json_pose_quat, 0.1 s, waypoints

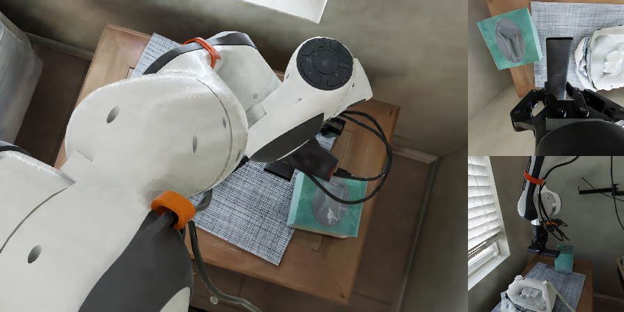R 494 -177 162, 2 -1 -100, 15 99 0, 48. Camera 240 -131 1142, 17 5 -98, 28 -96 0
{"arm": {"position": [0.494, -0.177, 0.162], "rotation": [0.012, 0.073, 0.997, -0.003], "gripper": 0.048}}

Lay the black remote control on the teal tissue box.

{"arm": {"position": [0.479, -0.169, 0.171], "rotation": [0.000, 0.084, 0.996, -0.002], "gripper": 0.008}}
